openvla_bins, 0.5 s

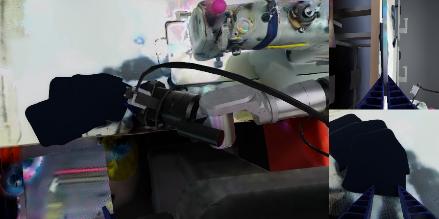R -104 -36 690, -81 -20 54, 28 -96 6, 42. L -155 262 625, -53 -82 20, 0 -24 -97, 7. Camera 705, 5 -3 -100

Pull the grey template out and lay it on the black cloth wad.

132 128 118 128 128 128 106 126 110 131 130 128 145 0
